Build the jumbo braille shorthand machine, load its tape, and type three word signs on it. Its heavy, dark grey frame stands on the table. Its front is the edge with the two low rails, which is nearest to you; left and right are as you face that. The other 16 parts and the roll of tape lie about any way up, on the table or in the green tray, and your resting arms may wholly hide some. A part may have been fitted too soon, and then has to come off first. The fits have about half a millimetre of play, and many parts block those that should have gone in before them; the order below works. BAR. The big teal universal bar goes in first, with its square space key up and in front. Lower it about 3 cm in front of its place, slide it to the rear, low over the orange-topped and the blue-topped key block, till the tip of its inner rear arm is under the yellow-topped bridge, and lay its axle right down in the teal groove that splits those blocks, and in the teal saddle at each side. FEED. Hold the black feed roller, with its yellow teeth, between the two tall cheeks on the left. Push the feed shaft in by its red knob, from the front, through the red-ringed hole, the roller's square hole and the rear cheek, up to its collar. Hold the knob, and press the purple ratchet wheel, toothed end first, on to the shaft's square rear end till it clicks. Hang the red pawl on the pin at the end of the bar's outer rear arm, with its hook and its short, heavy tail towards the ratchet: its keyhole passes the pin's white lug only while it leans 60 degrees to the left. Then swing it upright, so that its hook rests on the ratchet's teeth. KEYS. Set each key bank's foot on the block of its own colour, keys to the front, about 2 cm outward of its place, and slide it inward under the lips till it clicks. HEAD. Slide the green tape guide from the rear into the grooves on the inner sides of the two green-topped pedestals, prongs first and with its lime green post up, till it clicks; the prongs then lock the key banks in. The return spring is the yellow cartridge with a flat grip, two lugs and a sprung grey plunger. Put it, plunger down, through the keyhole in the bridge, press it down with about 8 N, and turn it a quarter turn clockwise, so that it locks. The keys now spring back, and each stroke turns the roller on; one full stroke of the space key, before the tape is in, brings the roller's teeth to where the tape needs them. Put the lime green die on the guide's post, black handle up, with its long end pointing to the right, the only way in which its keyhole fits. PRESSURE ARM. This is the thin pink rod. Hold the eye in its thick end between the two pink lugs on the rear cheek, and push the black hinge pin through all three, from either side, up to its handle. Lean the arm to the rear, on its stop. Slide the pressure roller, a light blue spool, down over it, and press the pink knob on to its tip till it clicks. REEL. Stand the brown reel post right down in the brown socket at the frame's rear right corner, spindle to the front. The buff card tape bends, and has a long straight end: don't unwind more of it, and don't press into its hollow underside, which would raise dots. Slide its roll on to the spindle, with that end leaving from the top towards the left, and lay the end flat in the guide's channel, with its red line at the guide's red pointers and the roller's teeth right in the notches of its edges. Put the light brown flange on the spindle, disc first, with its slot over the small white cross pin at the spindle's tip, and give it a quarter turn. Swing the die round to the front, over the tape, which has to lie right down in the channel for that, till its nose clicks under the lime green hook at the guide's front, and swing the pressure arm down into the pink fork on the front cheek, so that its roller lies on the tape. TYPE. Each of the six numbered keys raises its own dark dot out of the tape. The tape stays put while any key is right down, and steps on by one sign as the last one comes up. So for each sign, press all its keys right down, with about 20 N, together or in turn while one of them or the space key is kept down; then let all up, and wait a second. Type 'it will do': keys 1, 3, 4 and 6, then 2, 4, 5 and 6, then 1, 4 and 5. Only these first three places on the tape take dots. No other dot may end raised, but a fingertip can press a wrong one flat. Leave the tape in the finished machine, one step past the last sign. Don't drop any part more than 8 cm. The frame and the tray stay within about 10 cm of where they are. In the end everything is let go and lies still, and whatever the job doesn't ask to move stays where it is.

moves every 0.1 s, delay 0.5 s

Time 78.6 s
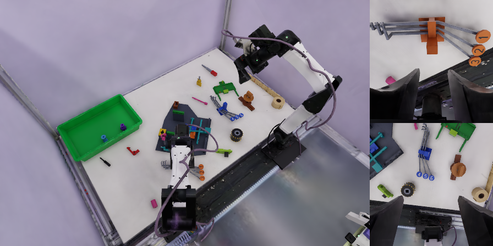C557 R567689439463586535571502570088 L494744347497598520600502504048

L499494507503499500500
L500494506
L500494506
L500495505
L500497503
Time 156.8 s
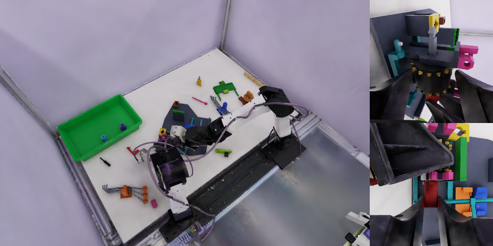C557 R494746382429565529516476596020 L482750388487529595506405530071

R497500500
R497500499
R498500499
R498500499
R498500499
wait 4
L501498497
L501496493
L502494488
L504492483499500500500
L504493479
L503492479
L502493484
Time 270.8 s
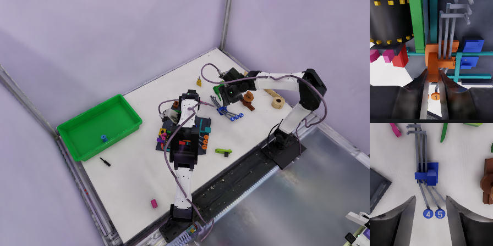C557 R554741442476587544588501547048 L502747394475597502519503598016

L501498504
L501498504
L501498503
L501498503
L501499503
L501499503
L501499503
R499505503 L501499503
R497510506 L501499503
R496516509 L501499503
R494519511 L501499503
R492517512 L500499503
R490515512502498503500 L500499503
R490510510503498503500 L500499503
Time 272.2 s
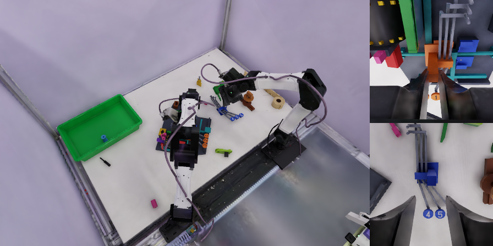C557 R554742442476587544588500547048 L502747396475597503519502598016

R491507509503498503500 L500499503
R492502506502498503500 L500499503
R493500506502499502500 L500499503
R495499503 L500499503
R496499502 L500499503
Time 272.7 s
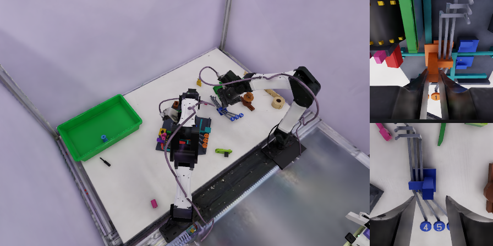C557 R554749445479588543589499546048 L502747396475597503519502598016

R496498502 L500499503
R497497503 L500499503
R497498502 L500499503
R498498502 L500499503
R498498501 L500499503
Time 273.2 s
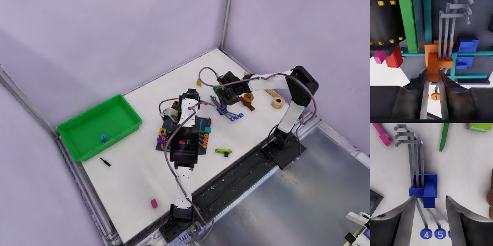C557 R553751447478587544589500546048 L502747396475597503519502598016

R499499501 L500499503
L500499503
L500499503
L500499503
L500499503
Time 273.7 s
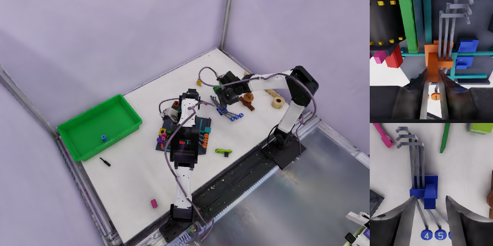C557 R552751447477587544589500546048 L502747396475597503519502598016

L500499503
R499499500500500501460 L500499503
R499499500500500501460 L500499503
R499499500500500501463 L500499503
R500499500500500500486 L500499503
R500499500500500500485 L500499503
R500499500500500500485 L500499503
L500499503
L500499503
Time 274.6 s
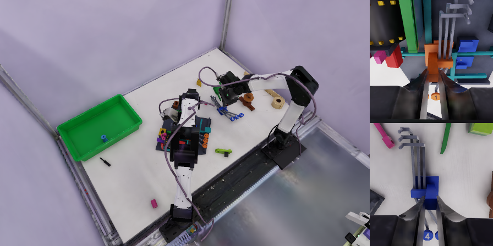C557 R552751447476586544588500547015 L502747396475597503519502598016

L500499503
L500499503
L500499503
L500499503
L500499502
L500499502
L500499502
L500499502
L500499502
L500499503
L500499502
R500494499 L500500501501500500517
R499488499 L500500500500500500517
R497482499500499500490 L500496500500500500516
R495476500500498501490 L500492492497500500500
R485471497500491500490 L500481490496500501500
R477468492499485499490 L501471490496500501500
R464461484498475497490 L499465490496500500500
R454458477496467496490 L497463490497500500500
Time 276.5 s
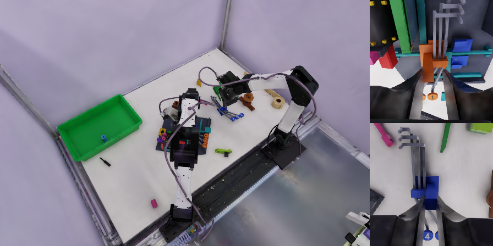C557 R552750447477587544588500547016 L503747398476597506519498598032

R445460469496462495490 L492460488500502500500
R442464464496459495490 L486454487503504500500
R441474459498460496490 L474445467502511502500
R440481456499462498490 L464440450500517504500
R449493458499467498490 L446446438499519507500
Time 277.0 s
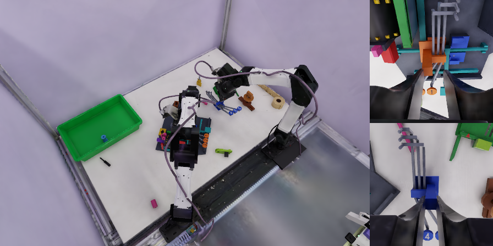C557 R544737447470586541581501558016 L503743399476597506519498598033

R456500460499471498490 L437459428496521510500
R466505466499475498490 L431483420490521514500
R472506470500479499490 L431499418486522516500
R480509477500484500490 L435514415483522518500
R485512483499488500490 L439519414482523519500
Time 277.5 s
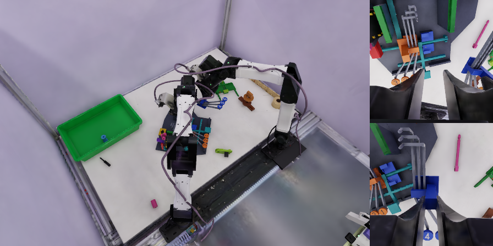C557 R519722435454586524547500588016 L499721407480591535524470592033

R489520489499493501490 L445524412480523521500
R490528494500495502490 L449525411480523522500
R492537496500497502490 L456529410479519521500
R494542497499498501490 L461532408478515519500
R493534498 L472534415478510514500
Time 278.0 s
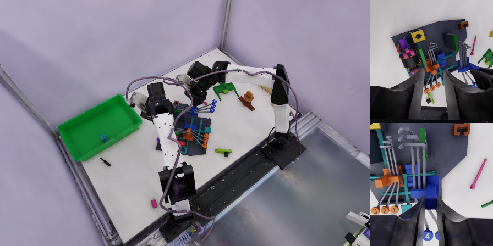C557 R508723425451587512524499597016 L473706392473582551540462583033

R490527499500498503490 L482535423479507510500
R491523500500499503490 L495534441480507504500
R492522500 L503534454480507500500
R495518499 L510532468482507495500
R496514499 L514532475483506492500
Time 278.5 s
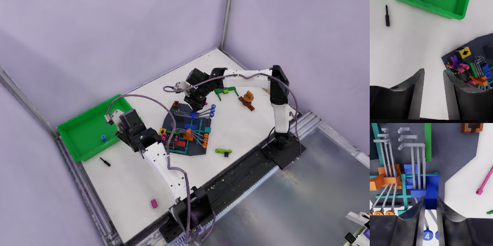C557 R508732424453588510519500598016 L447707366454572552559480578033

R496511498 L517533477484504490500
R496509498 L519533477484503489500
R497510498 L519533477484502488500
R498509498 L519533477484502488500
R499507498 L519532477485501488500
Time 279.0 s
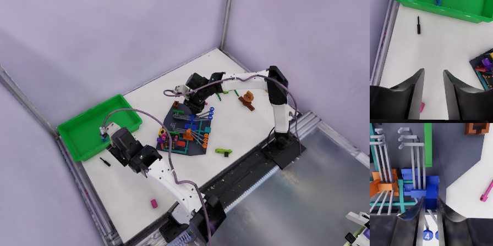C557 R507738424451587510519499598016 L437707349441564550563497578033

R499503499 L519531478486501487500
L519528480487500488500
L517522483490500489500
L515518487492500491500
L513515489493500492500
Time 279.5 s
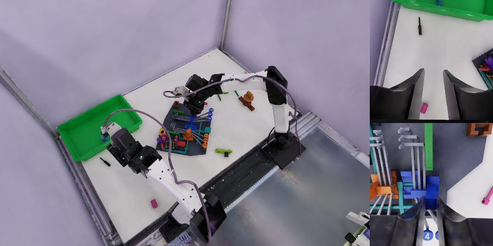C557 R506741424451586509519500598016 L436708349442564550565500576033

L510511492495500494500
L507508494496500495500
L504504496498499497500
L502501499
L500498500
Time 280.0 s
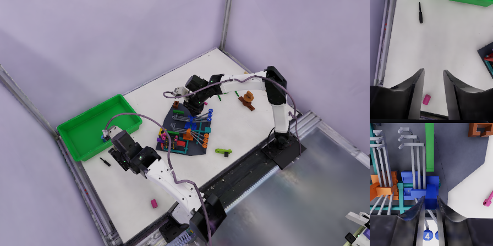C557 R506741423450586509518500598016 L439713345446571545565502576033

L499497501
L499497502
L498497502
L498497502
L499497502
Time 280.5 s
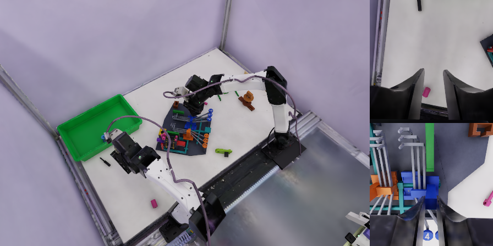C557 R506741423450586509518500598016 L442716343450576541566502576033

L499497502
L499497502
L499497502
R501503501 L499497501
R501506502 L499497501
R501509501 L498497501
R501511501 L499497501
R501512501 L499497501
R500511501 L499497501
R499509501 L499497501
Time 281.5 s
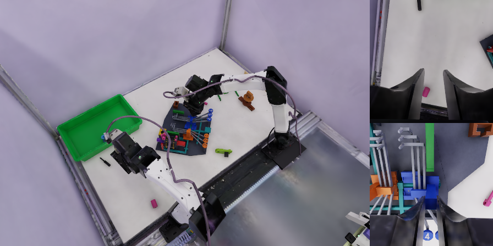C557 R506741423450586509518500598016 L442716343450577541565501576033

R499507501 L499498501
R499506501 L500498501
R499505501 L499498500
R500505501
R500505501
R500504501
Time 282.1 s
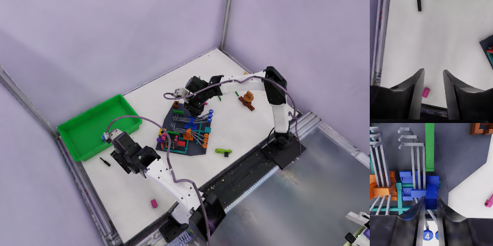C557 R506743423451587509518500598016 L442716343450576541565501576033

hold
hold
hold
hold
hold
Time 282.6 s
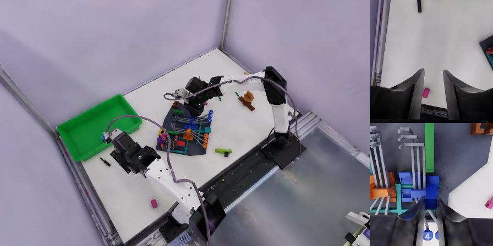C557 R506744423450586509518500598016 L441715343450576542565501576033

R500500498
R499499495
R500499494500499500490
R500499492
R499500492
R499500491
R498500490
R497500489
R496500485499498500490
R496499481498498500490
R495500477497498500490
R495500474497497500490
R495500475497498500490
R496500479497499500490
R496500479496499500490
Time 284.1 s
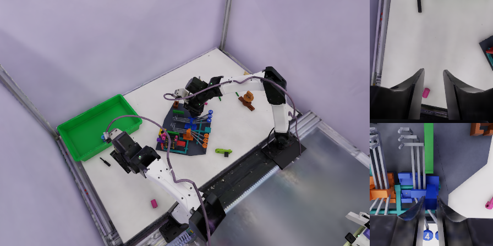C557 R506744424450586509518500598016 L441715343450576542565501576033

R496500480496499500490
R497501480496499500490
R497500480496499501490
R497500480496499501490
R497501480495499501490
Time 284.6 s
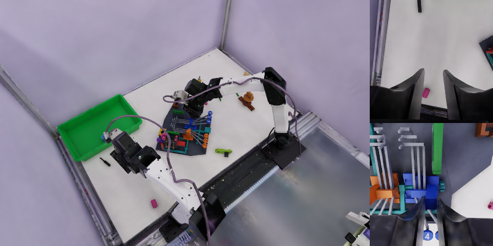C557 R505744421450586510517499599016 L441715343450576542565501576033

R497501481495498501490
R496501481495498501490
R496500481495498501490
R496501481495498501490
R496501481495498501490
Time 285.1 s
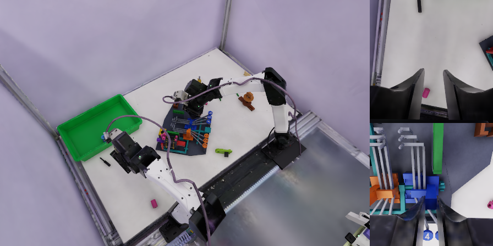C557 R505744421451586511518498598016 L441715343450576542565501576033

R496501481495498501490
R496501481495498501490
R496500481495497501490
R496500481495497501490
R499500493496498501490
R501500506498499501490
R502500506
R503500506
R503500506
R503499507
R503499507
R503499507
R503499507
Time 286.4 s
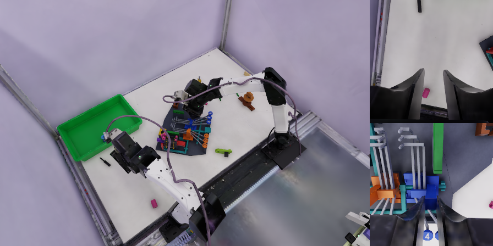C557 R505744421450586509518500598016 L441715343450576542565501576033

R503499506
R503499506
R502499504
R502499504
R502499504
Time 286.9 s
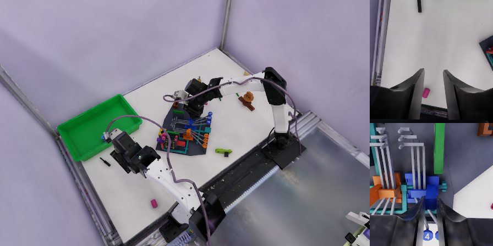C557 R505744421450586507517502598016 L441715343450576542565501576033

R502499503
R502499503
R502499503
R502499503
R502499503
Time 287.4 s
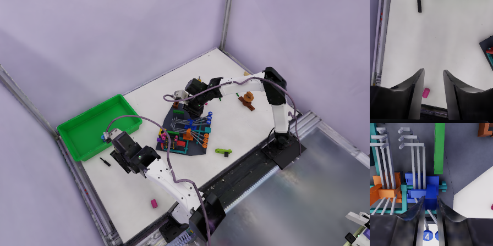C557 R505744421449586507517502599016 L441715343450576542565501576033

R502499503
R502500502
R502499502
R502499502
R502499502
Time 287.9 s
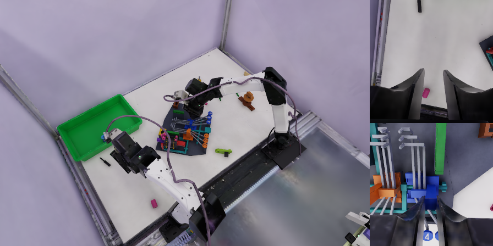C557 R505744421449586506516502599016 L441715343450576542565501576033

R502500502
R502499502
R502500502
R502500502
R501499502
R502500502
R501499502
R501500502
R501500502
R501500502
R501500502
R501500502
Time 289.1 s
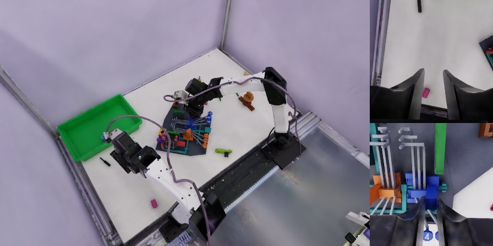C557 R505744421449586506516502599016 L441715343450576542565501576033

R501500502
R501500502
R501500501
hold
R501500501
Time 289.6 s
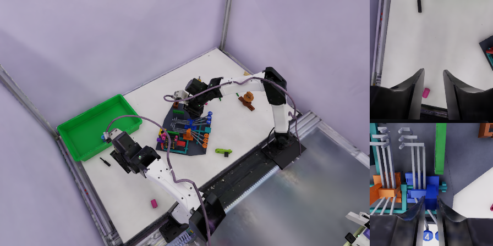C557 R505744421449586506516502599016 L441715343450576542565501576033

R501500501
hold
hold
hold
hold
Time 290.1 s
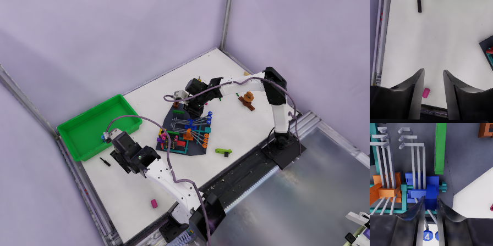C557 R505744421449586506516502599016 L441715343450576542565501576033

R499500497
R496500491497496501490
R496500491497497501490
R496500493498498501490
R497500495
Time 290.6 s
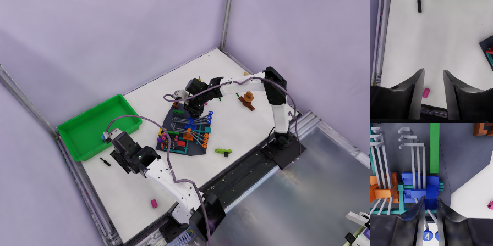C557 R506744422450586509518500598016 L441715343450576542565501576033

R496500493498498501490
R495501490497497501490
R494501490497497501490
R495501491497497501490
R495501491497497501490
R495501491497497501490
R495501491497497501490
R495500491497497501490
R495500492497497501490
R495500492497498501490
R495501493497498501490
R495500494498499502490
R495500495
R495500497
R495500499
R495500499
R495500499
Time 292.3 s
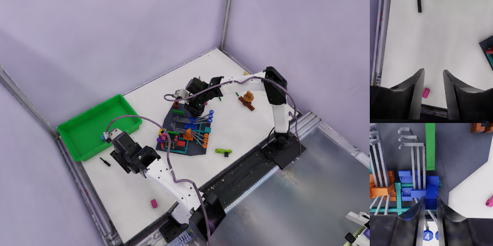C557 R507744423451587509518499598016 L441715343450576542565501576033

R495500499
R495500499
R495500499
R496500499
R496500499
R498500498
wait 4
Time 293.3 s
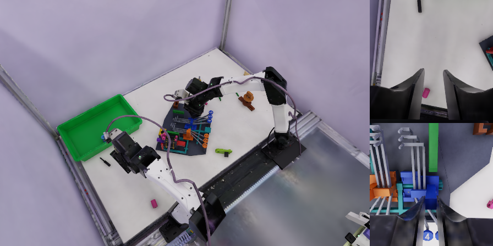C557 R506744422450586509517500599016 L441715343450576542565501576033

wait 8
R502500500
R502500499
R502500498
R501500497
R501500496
R500500495
R500500493
R500500493
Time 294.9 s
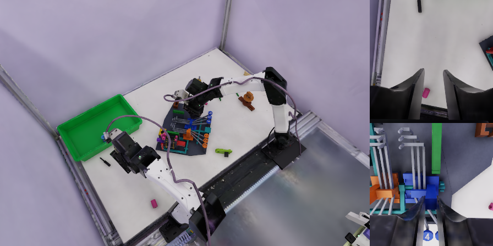C557 R505744422449586508517501599016 L441715343450576542565501576033

R500500494
R500500494
R500500494
R499500494
R499500494
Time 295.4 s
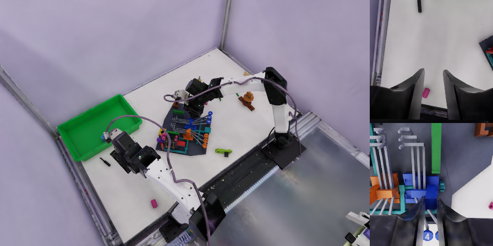C557 R505744422449586509518500598016 L441715343450576542565501576033

R500500494
R500500494
R500501495
R500501495
R500501495
R500501495
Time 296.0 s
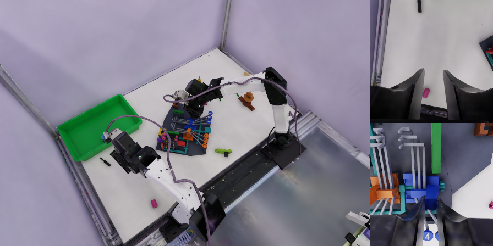C557 R505744421449586510519499598016 L441715343450576542565501576033

R500501496
R500501496
R500500496
R500501496
R500500496
R500501496
R500501496
R501500498
R502500501
R503500501
R503500501
R503500500
R503500498
R503500497
R503501496
R502501495
R501501494
R500501493
R499501492
R500501493
R500501493
R500501493
R500501493
R500501493
R500501493
R500501493
R500501493
R500501493
R500501494
R500501495
hold
R503500506
R503500506
R501500503500500499517
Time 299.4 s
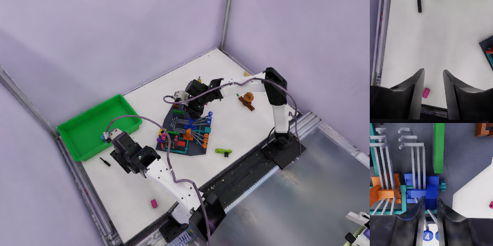C557 R505744420449586510518499598016 L441715343450576542565501576033

R500500500500500500517
R503495500500500500516
R507491506504501499500
R513481507504502499500
R520472507504502499500
R524466513504505499500
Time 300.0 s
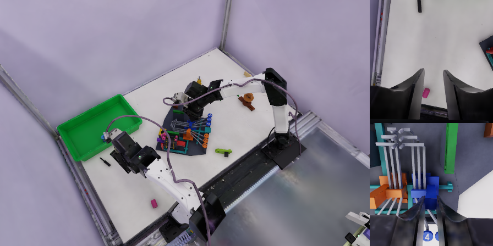C557 R504744417449586507516502599023 L441715343450576542565501576033

R526463519504508498500
R525465531504513498500
R524469545505517498500
R527477565507526499507
R532481582509534500507
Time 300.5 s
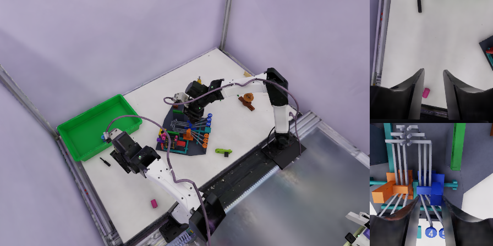C557 R505743415448586504516504599032 L441715343450576542565501576033

R542490591510539500512
R551499594510542499507
R561509591510543497510
R565514589511543497505
R568514584512541497509
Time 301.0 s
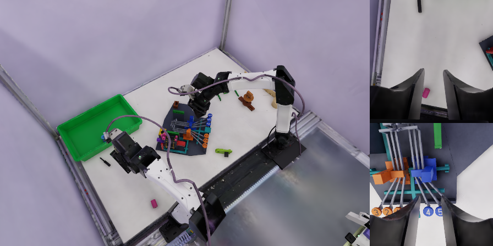C557 R513735421451587506528509595035 L441715343450576542565501576033

R571513580512540497506
R568510570513536497510
R566508562513533496507
R557505552512527495506
R549503545512523495500
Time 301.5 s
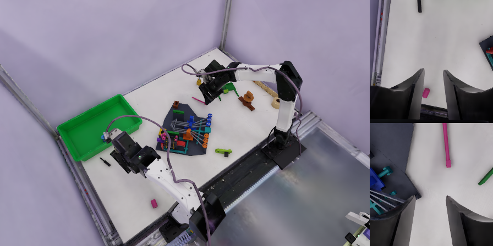C557 R531741447461589525568510572049 L441715343450576542565501576033

R535500540512516495500
R526501534512512494500
R519498528511508494500
R518497525510507493500
R520498522509506493500
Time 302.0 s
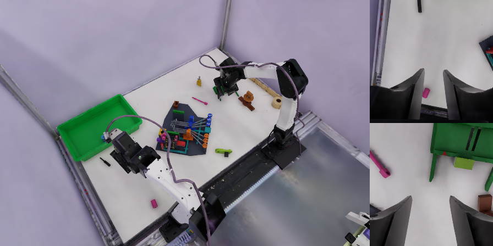C557 R552750464475590536590508542060 L441715343450576542565501576033

R521499521508506492500
R521499521508506492500
R520498521508506492500
R518498519508505492500
R516499515507504493500
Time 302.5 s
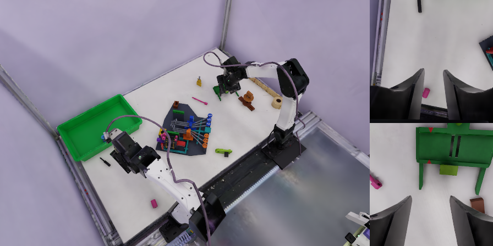C557 R554751468475588540593509536061 L441715343450576542565501576033

R511499511505503494500
R508500507504502495500
R505500503502501497500
R502501501
hold
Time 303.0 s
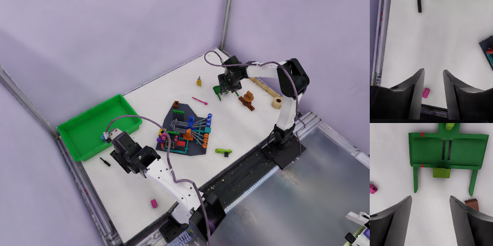C557 R557751471479587544594506533061 L441715343450576542565501576033

R499501499
R499501498
R499501498
R499501498
R499501498
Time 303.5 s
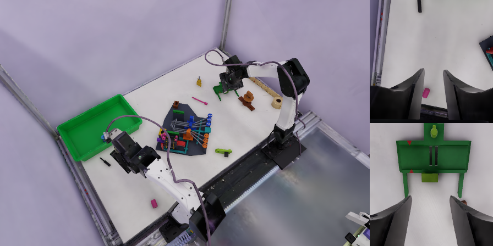C557 R560750473484586548595500531061 L441715343450576542565501576033

R499501498
R499501498
R499501498
R497505501
R496510505
R494516508
R494519511
R494516513
R494513514
R494508514502499502500
R494505513502499502500
R495500511503499502500
R495496509503499502500
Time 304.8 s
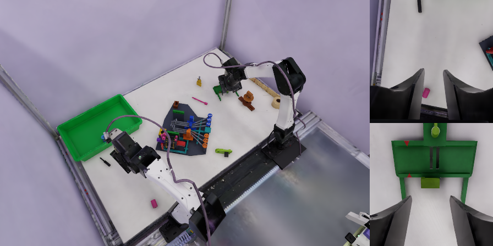C557 R559756474485587547595499531061 L441715343450576542565501576033

R496496507
R498496506
R498496506
R498496506
R498497505
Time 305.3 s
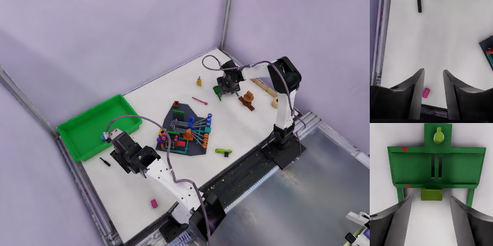C557 R558761476485587546595500532061 L441715343450576542565501576033

R498496505
R498496504
R497496503
R497497502
R498498501
